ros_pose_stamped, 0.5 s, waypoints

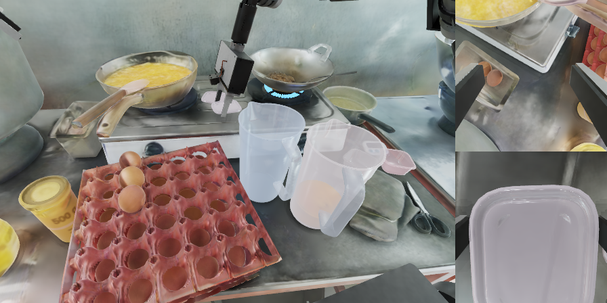R 689 -184 133, 0 26 -96, 100 -3 -1, 70. L 674 212 363, 15 -47 -87, -95 -31 0, 51. Base. Head -18 42. Camera 138 -25 462, 71 -23 -67, -30 -95 1
right_pose: {position: {x: 0.6887, y: -0.1837, z: 0.1332}, orientation: {x: -0.712, y: -0.690, z: -0.093, w: 0.095}}
right_gripper: {position: 0.0702}
left_pose: {position: {x: 0.6736, y: 0.2118, z: 0.3631}, orientation: {x: 0.784, y: -0.566, z: 0.207, w: 0.149}}
left_gripper: {position: 0.0510}
base: {forward: 0.0000, left: 0.0000, turn_left: 0.000}
head: {pan: -0.314, tilt: 0.733}

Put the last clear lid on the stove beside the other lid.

right_pose: {position: {x: 0.6875, y: -0.1839, z: 0.1296}, orientation: {x: -0.712, y: -0.690, z: -0.090, w: 0.091}}
right_gripper: {position: 0.0817}
left_pose: {position: {x: 0.6737, y: 0.2117, z: 0.3628}, orientation: {x: 0.784, y: -0.567, z: 0.206, w: 0.149}}
left_gripper: {position: 0.0501}
head: {pan: -0.311, tilt: 0.731}
